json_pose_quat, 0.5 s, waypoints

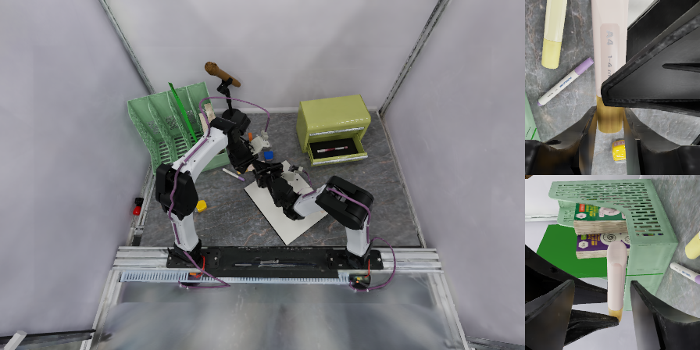R 335 67 142, 93 36 -6, -7 1 -100, 54. L 323 117 139, 3 -32 -95, -94 -34 9, 23. Camera -165 7 948, 49 3 -87, 1 -100 -3
{"right": {"position": [0.335, 0.067, 0.142], "rotation": [0.571, -0.594, 0.423, -0.376], "gripper": 0.054}, "left": {"position": [0.323, 0.117, 0.139], "rotation": [0.127, 0.812, -0.559, 0.105], "gripper": 0.023}}

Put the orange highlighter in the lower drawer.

{"right": {"position": [0.338, 0.069, 0.129], "rotation": [0.560, -0.602, 0.427, -0.377], "gripper": 0.000}, "left": {"rotation": [0.127, 0.813, -0.558, 0.105], "gripper": 0.000}}
